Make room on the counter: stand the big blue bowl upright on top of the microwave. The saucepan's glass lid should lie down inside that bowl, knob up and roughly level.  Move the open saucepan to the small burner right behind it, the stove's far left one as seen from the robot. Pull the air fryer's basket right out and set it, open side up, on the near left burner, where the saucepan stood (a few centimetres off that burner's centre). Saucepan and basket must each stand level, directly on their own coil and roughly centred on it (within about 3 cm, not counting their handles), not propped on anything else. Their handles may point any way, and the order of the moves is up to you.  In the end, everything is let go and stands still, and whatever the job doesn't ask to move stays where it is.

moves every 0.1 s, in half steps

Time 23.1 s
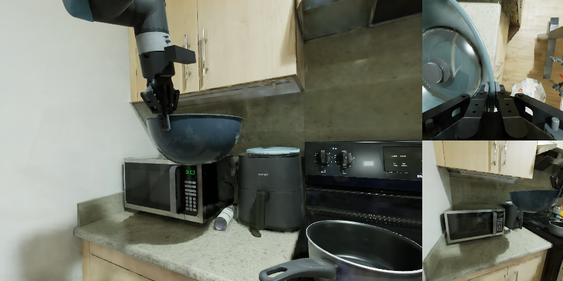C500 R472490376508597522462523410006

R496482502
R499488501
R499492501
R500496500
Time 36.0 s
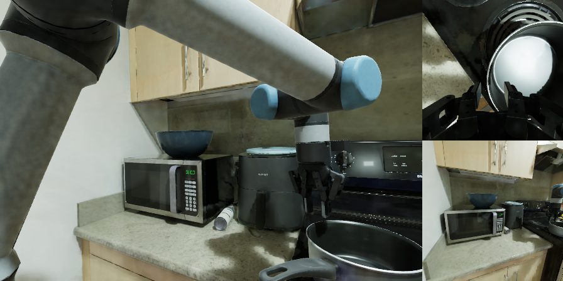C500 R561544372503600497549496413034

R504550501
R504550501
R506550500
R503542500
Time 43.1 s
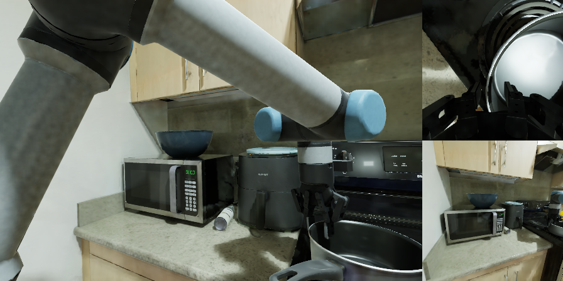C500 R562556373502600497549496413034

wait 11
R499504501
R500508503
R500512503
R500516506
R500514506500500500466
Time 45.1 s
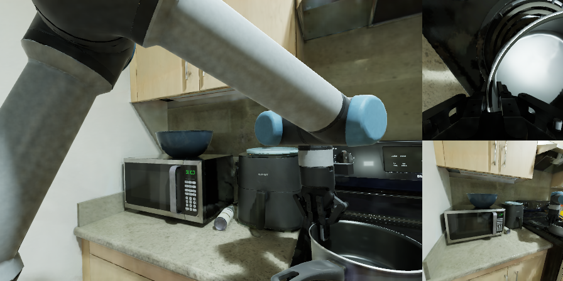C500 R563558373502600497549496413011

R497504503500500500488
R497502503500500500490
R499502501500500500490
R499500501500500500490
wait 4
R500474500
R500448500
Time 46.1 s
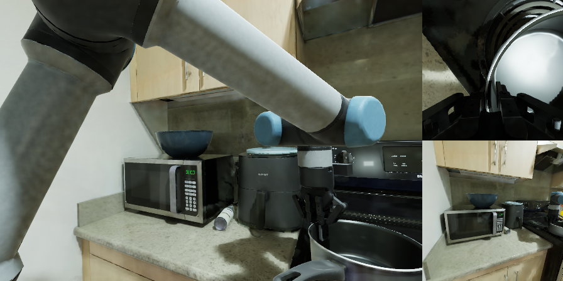C500 R562558373502600497549496413010

R500450500
R503454500
R503464500
R504474501
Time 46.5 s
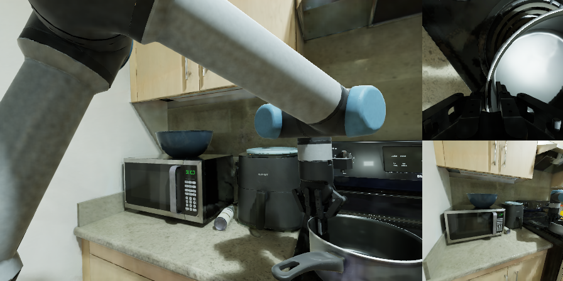C500 R562554373501600496549496413010

R504478501
R504482501
R504484501
R503488500
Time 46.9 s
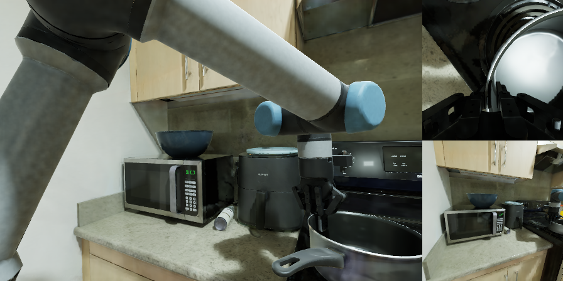C500 R562552373502600497549496413010

R503492500
hold
hold
hold
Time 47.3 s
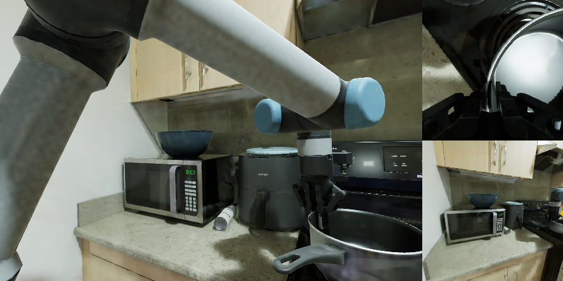C500 R563551373502600497549496413010

R499504499
R499504499
R500504506499490501490
R501504514499478501490
R503504524499464501490
R502504534499450501490
R505506539499442501490
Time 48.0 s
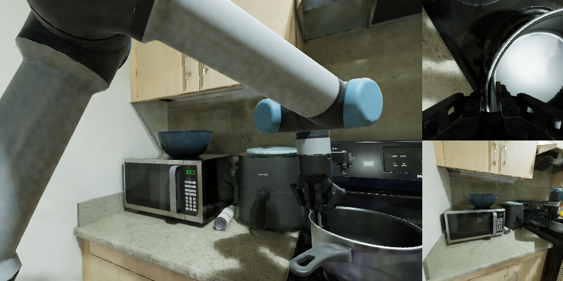C500 R563551375502600497560496420010

R506506541499436501490
R509506541500434500490
R512506540500434500490
R513508539501434501490
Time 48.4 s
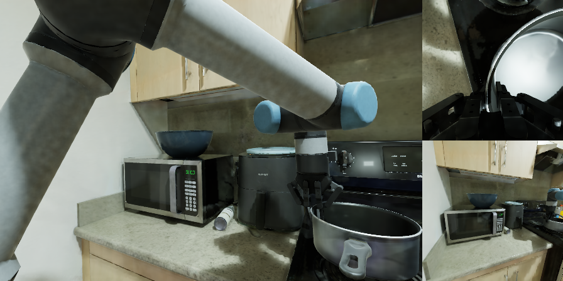C500 R564551380503600498579496438010

R518508537500434503490
R522508536499432501490
R523508534499432501490
R527506532500432500490
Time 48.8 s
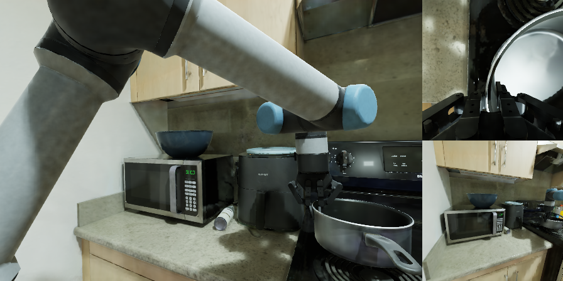C500 R566551384504600498593496462010

R530506532500432500490
R534506531500434500490
R536508529499436501490
R537508528499438501490
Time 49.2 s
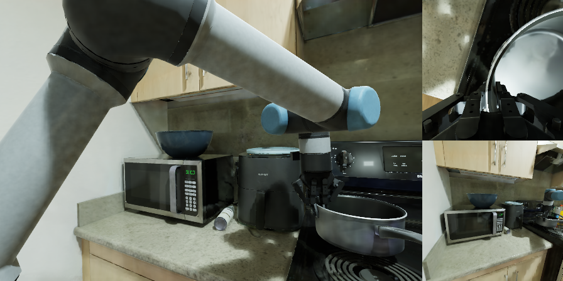C500 R570551387504600499599496489010

R538508529499438501490
R540508528500442503490
R541508526500444503490
R540508525501448501490
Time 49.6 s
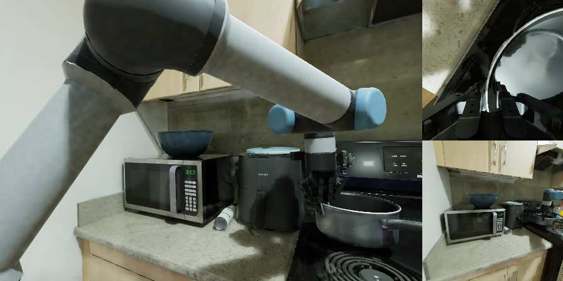C500 R575551390504600500599496514010

R541508523500450500490
R542508522500452500490
R544508520500452500490
R544510520499456501490
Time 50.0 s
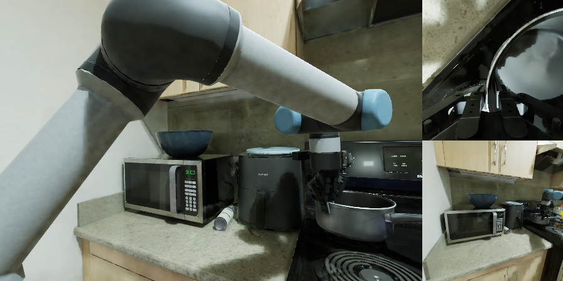C500 R580551393504600501594496534010

R545512519499458501490
R545514519500460503490
R545516519501460501490
R544518520501460501490
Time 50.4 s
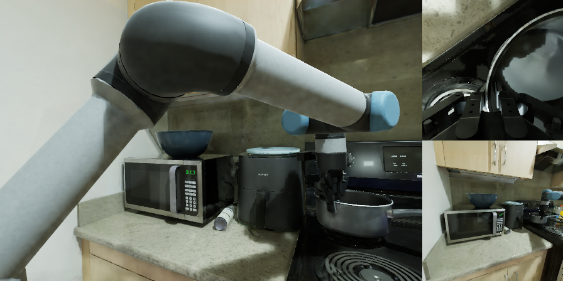C500 R585552395503600502587496549010

R542520519500462500490
R535528515500468500490
R529536513499476501490
R520538507499484501490
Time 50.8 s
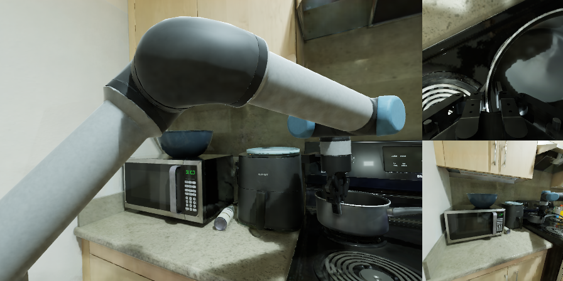C500 R589554398503600502579496561010

R513538504499490501490
R507530501
R506524500
R503518500501500501528
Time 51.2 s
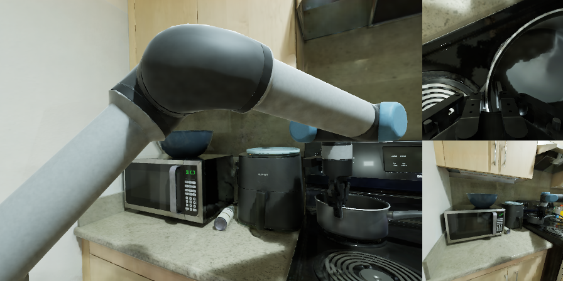C500 R590556398503600502577497563010

R503514500501500501528
R501512499501500501528
R501512499500500500528
R501510499500500500522
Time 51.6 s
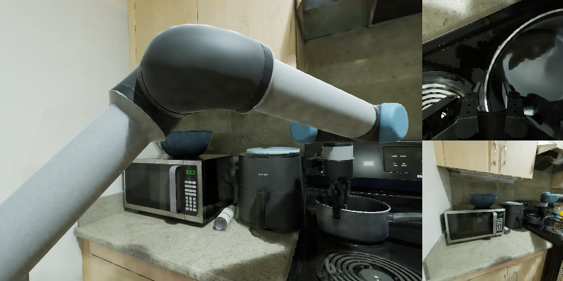C500 R591557398503600502577496563033

R500510500499500501508
R499508499
R499506499
hold
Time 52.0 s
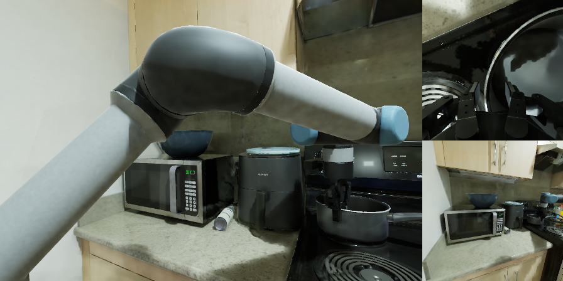C500 R590558398503600502577497563037

hold
hold
hold
hold
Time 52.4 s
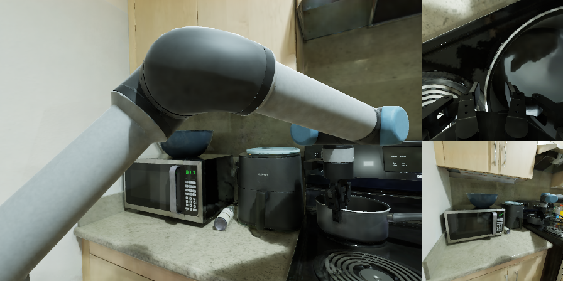C500 R590558398502600502577497563037

R500472500
R500446500
R481418485506508500500
R462394471513516501500
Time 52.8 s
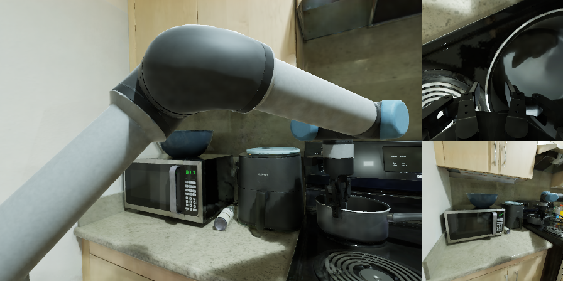C500 R590554397502600502578497563037

R436388451520526502500
R417388437524534503500
R402394426527540503500
R394398421530542503500
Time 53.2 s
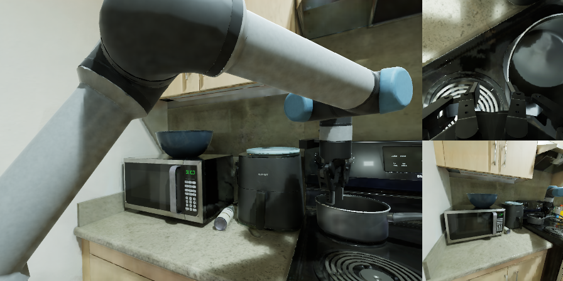C500 R581541390502599510585493552037

R416422438523534502500
R441446458518524500500
R465466476511514499500
R481480488506506500500
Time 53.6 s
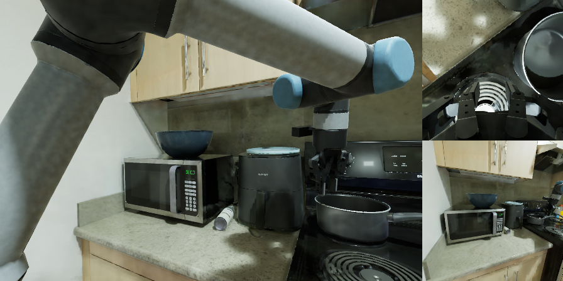C500 R573534384502598518591490541037

R491488495
R494492497
R497494500
R499496501
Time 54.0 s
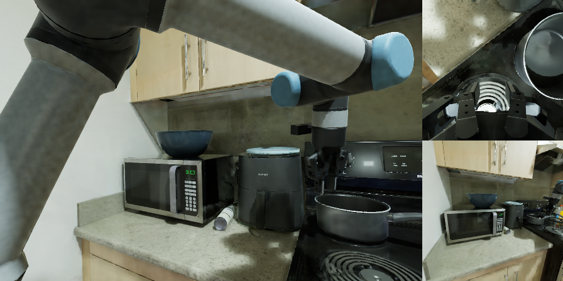C500 R572533384503598519591490540037

hold
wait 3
R502502504501502499500
R499506516503508497500
R496512531505514497500
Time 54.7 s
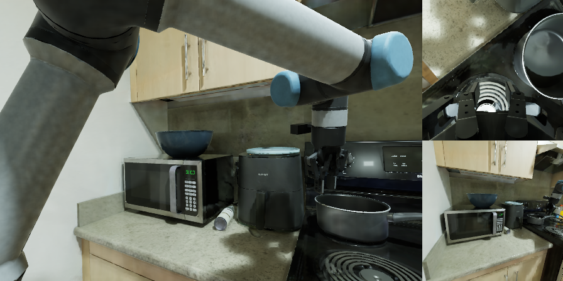C500 R573533384504598519591489539037

R491518551510524495500
R486524573515532495500
R477530592521542492500
R468534608525548493500
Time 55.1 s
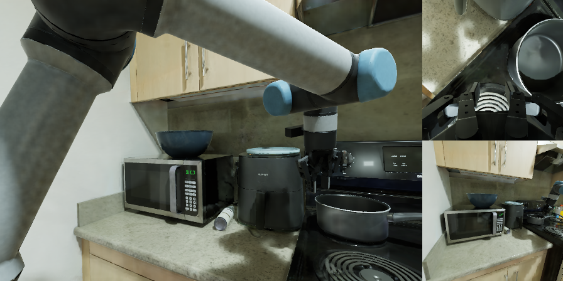C500 R572535392509597524595484527037

R457538623532554494500
R445536630537558495500
R435534635541560499500
R422532635545560503500
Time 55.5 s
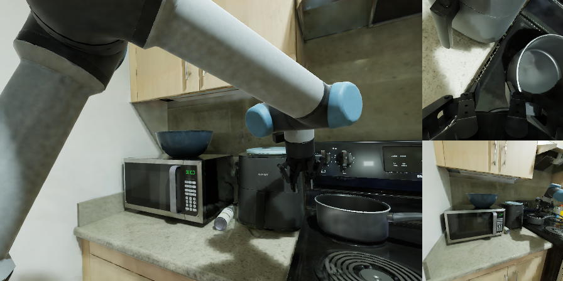C500 R566538407519592535598479501037

R415528631548558506500
R408526624550556510500
R403522614549552511500
R402518603546546514500
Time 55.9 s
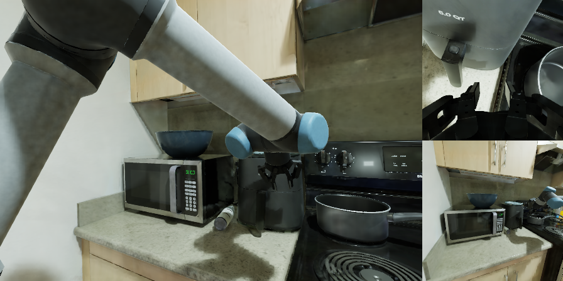C500 R556540422527584547595484474037

R406514587545540516500
R413512573539532516500
R427510558533526514500
R444510541523518510500
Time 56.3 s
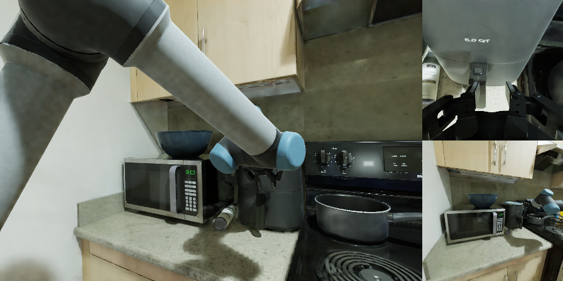C500 R546540432530576557591495458037

R462510525515512508500
R477510514509506505500
R486510506
R492510503
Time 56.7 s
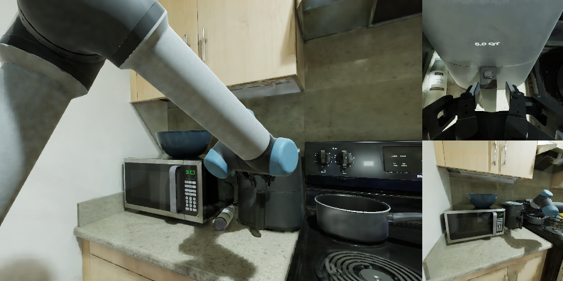C500 R543540434531574560589500454037

R493510502
R496510502
R496510502
R497508500
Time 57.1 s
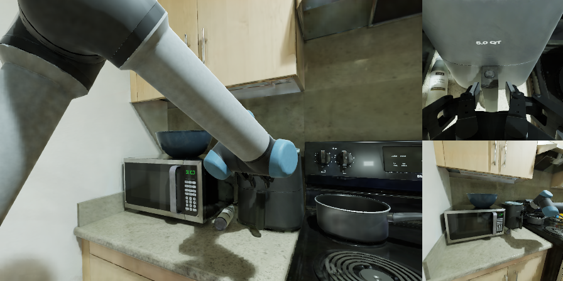C500 R542541434531574560589500454037

R499504501
hold
hold
hold
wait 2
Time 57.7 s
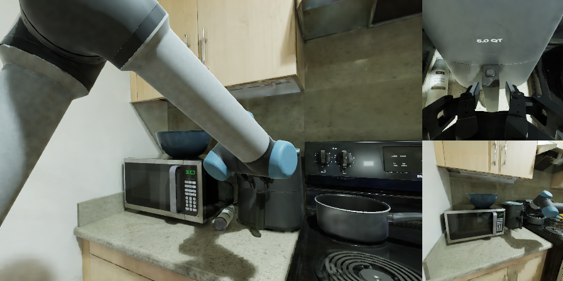C500 R542542434530574560589500454037

R503506505499500499514
R506514511499500499514
R510522519499500499514
R511530523500500500514
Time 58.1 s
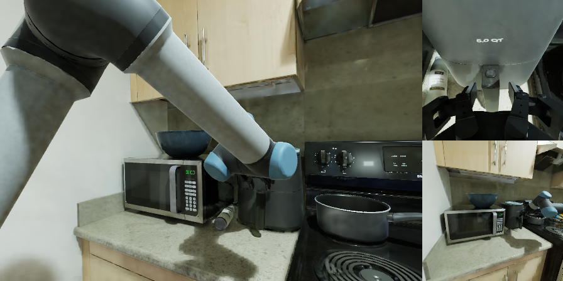C500 R543543436530574559589500454049

R513532528500500500506
R511530526
R511532526
R513532528
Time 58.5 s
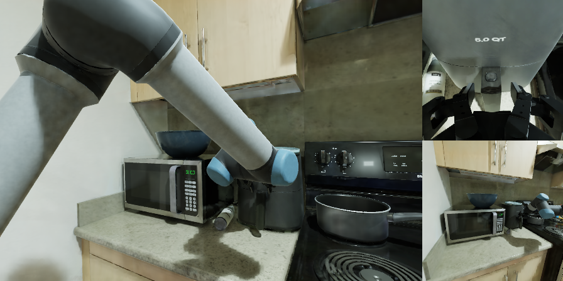C500 R544547439530575559589500455052

R513534528
R511532526
R511530526
R511530526
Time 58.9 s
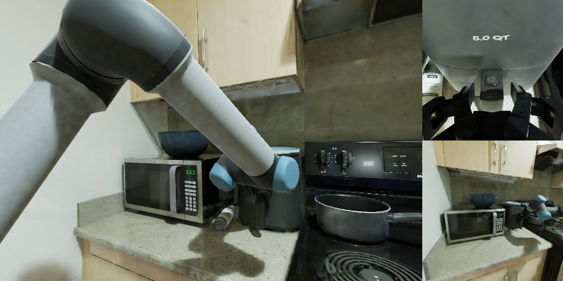C500 R545551442530575559589500455052

R511526523
R510524519
R506516514500498500460
R505510510500498500460
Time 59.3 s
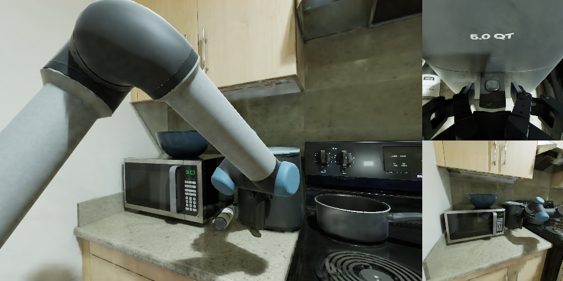C500 R546554444530575559589500455052

R503504505500498500460
R503502503
R501500501500500500460
R500500500500500500469
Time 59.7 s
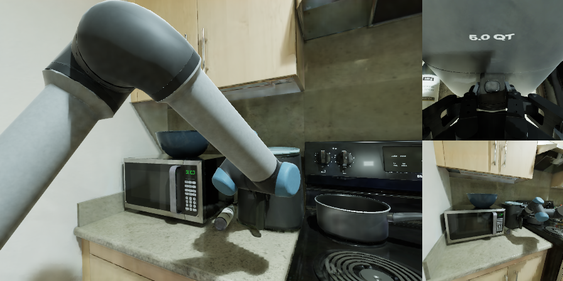C500 R546554445530575560589500455031

R500500500500500500469
R500500500501500499469
hold
hold
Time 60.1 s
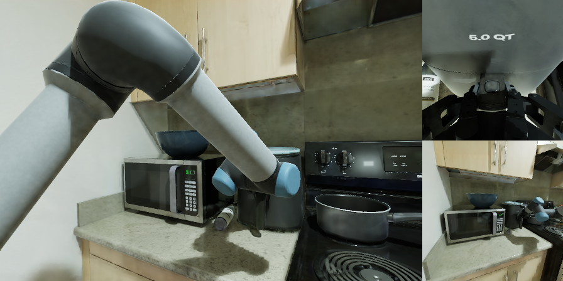C500 R546554445530575560589500455031

hold
hold
R494500489
R489500479
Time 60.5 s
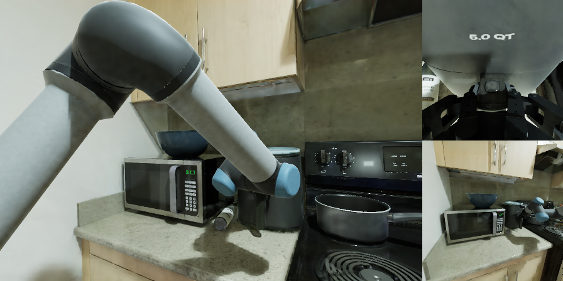C500 R546554445530574560589500455031

R483500468
R481500464
R479500460
R478498456
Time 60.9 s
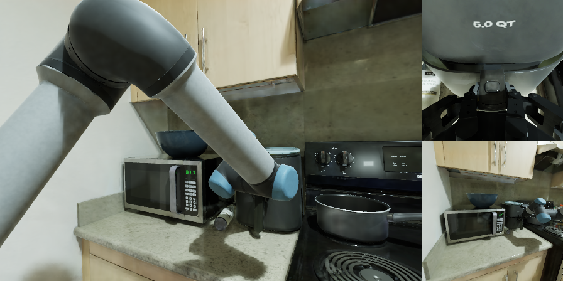C500 R544555441530574560590500455031

R478498453
R479498454
R479498454
R480498453
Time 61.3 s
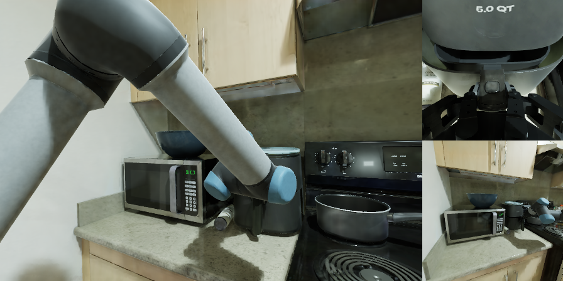C500 R541555436530574560590500455030

R480498453
R479498454
R481496456
R481496456
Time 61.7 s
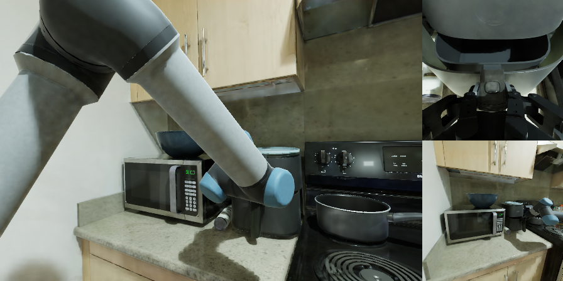C500 R539555431530574560590500455030

R481496456
R479494454
R479494454
R479494454
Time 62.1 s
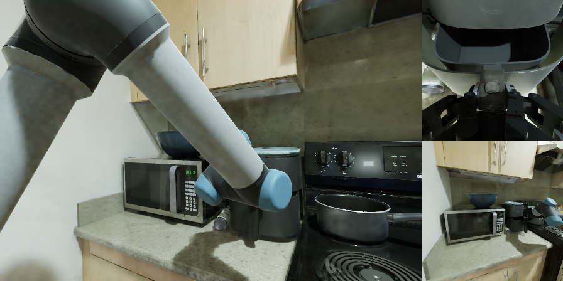C500 R536555426530574560590500455030

R481492456
R481492456
R481492456
R481492456
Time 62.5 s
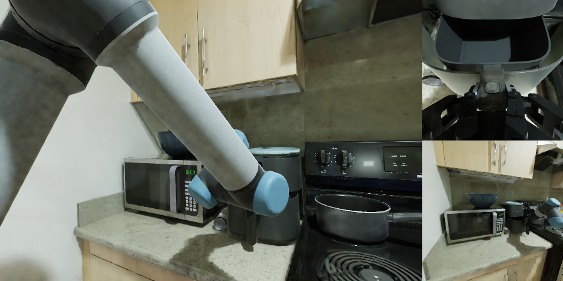C500 R533556421530575560590500455030

R481490456
R481490456
R481490456
R481490456
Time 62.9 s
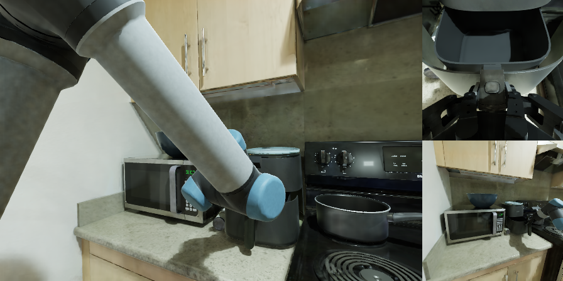C500 R530556416529575560590500455030

R481490456
R482490457
R482490457
R481490459
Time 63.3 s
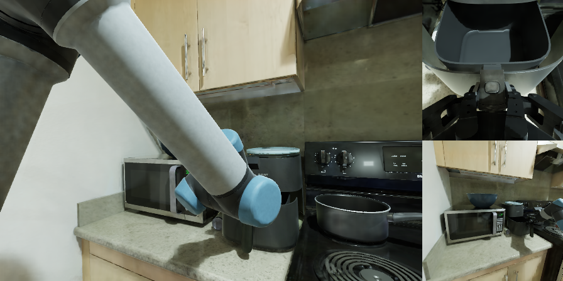C500 R528556411529575560590500455030

R479488457
R479488457
R479488457
R479488457
